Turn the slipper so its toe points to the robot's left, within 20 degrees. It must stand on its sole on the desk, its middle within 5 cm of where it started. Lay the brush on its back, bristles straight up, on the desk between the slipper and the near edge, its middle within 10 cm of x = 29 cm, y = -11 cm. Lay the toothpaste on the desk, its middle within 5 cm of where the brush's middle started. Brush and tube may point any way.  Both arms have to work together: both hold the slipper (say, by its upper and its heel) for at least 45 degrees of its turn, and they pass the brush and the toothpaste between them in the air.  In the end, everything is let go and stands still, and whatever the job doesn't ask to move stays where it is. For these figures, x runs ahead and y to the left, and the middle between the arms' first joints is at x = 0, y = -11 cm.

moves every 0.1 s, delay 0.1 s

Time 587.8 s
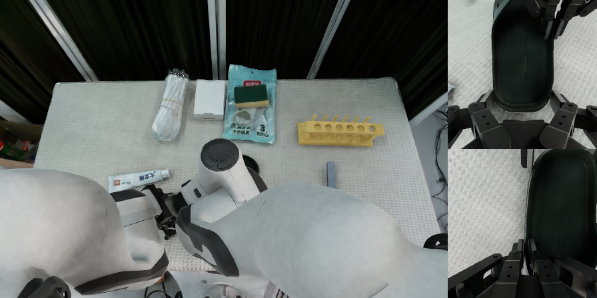C568 R498706294500600501444499583004e540562225 L472710290550579535556501417062e447558228

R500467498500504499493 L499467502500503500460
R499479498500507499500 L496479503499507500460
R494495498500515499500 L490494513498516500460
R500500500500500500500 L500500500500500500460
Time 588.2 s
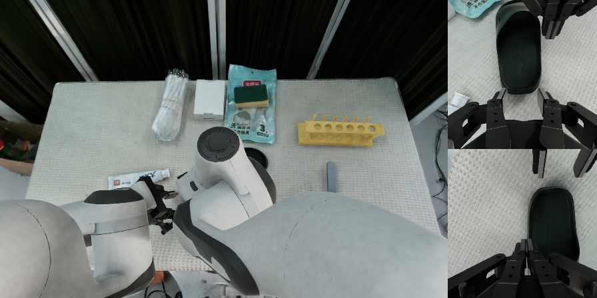C568 R497699293500600501455499589001e544558220 L471702291554579529545502411031e441555220

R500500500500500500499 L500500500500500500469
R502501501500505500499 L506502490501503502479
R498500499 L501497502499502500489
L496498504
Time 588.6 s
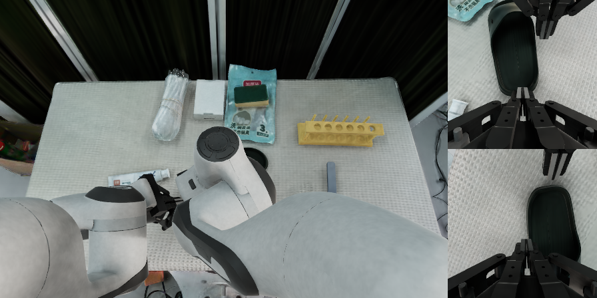C568 R497699293500600501454499589001e544558220 L471702292553579529545503411001e441555220

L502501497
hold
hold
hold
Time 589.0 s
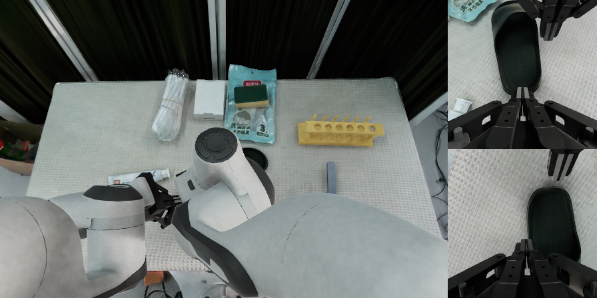C568 R497699293500600501454499589001e544558220 L472702291553579529545503411001e441555220

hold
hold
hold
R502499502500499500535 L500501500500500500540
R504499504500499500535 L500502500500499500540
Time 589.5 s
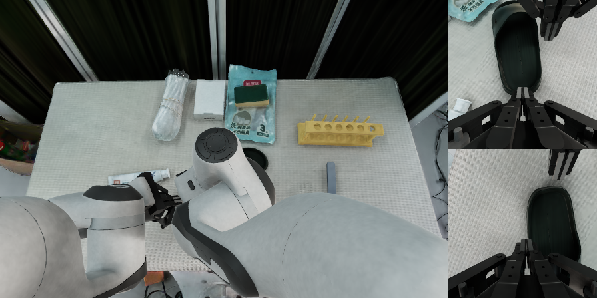C568 R498699293500600501454499589008e544558220 L471702292553579529545502411009e441555220

R510498509500497500532 L501506500500496499540
R514498513500494500523 L502509500500495499540
R517498515499494500514 L503511500499495500540
R516498514499494500505 L503510501499494500540
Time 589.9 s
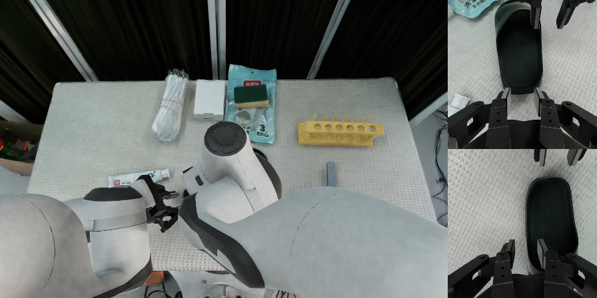C568 R504698298500600501448499585036e545558221 L472705291552579533552501415046e443555222

R510498510499496500500 L502507501500496500540
R506499506500498500500 L501505500500498500534
L501502501500499500525
L501502501500500500516
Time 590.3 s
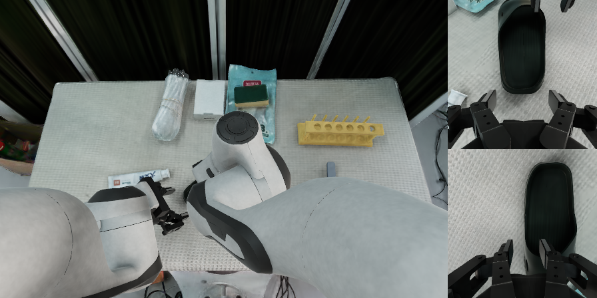C568 R506698300501600501445500584036e546559222 L472706291551579534555501417078e445556224

L501502500500500500507
hold
hold
hold
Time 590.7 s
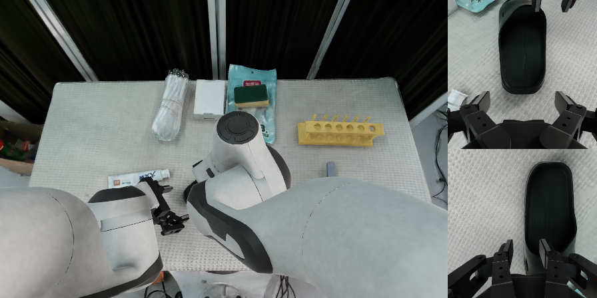C568 R506698300501600501445499584036e546559222 L472707291551579534555501416084e445556224

hold
hold
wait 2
R499504500499499501500 L502503501
R499508500 L505506503
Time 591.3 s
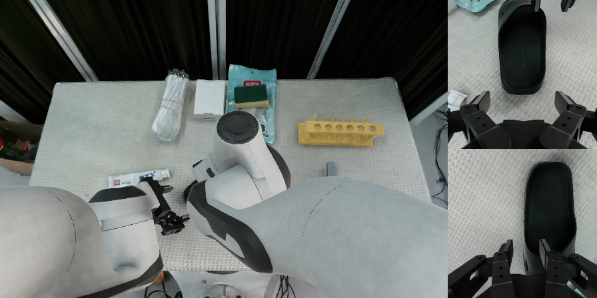C568 R506698300500600501445500583036e545559223 L473707292551579534555501417084e446557226

R499519501500499500500 L510513506
R499526501 L513517508500499500500
R499531500 L514520508
R499529501 L512519508
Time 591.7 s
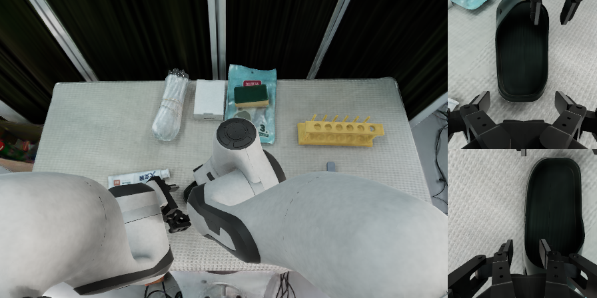C568 R506708300501600500444500583036e542562227 L477714294551579535556500417084e452560232

R499519501 L508513507
R499511501 L505508504
R499502500 L502502501
hold
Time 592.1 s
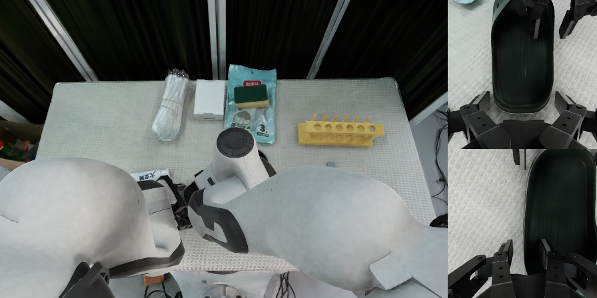C568 R506714301500600501444500583036e539565232 L480718296551579535556501417084e456563237

hold
hold
hold
R500500500500499500464 L500499501
R500500500500499500464 L501499502
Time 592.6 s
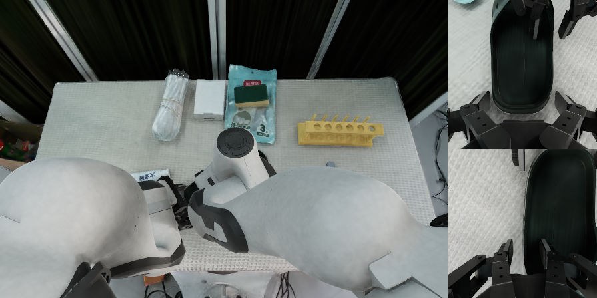C568 R506714301500600501443500582032e539565232 L480718296551579535556501417084e457563237

R500500500500500500467 L504500503
R500500500500500500477 L505500503
R500500500500500500487 L505501502
R500500500500500500492 L503501502
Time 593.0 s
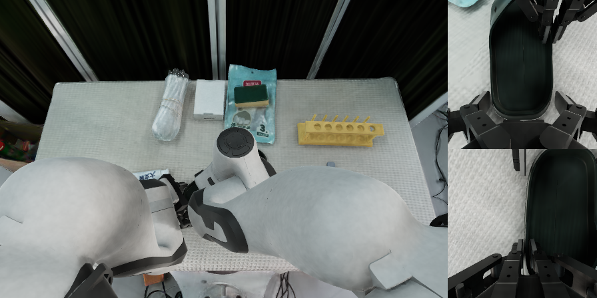C568 R506714301500600501444500583008e539565232 L482717297551579535556501417084e457563237

R501500500500500500492 L502501501
R500500500500500500493
hold
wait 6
L500501500500500500467
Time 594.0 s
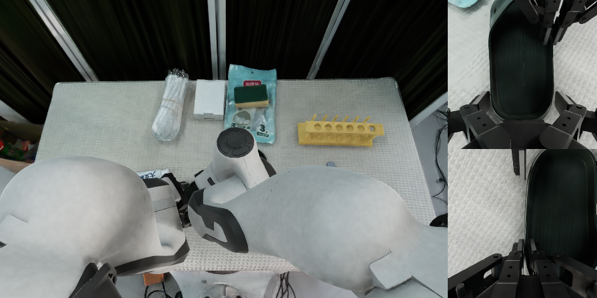C568 R506714301500600501444500583007e539565232 L482717297551579535556501417083e458563237

L500501500500500500467
L501501500500500500471
L501501500500500500474
L501501500500500500475
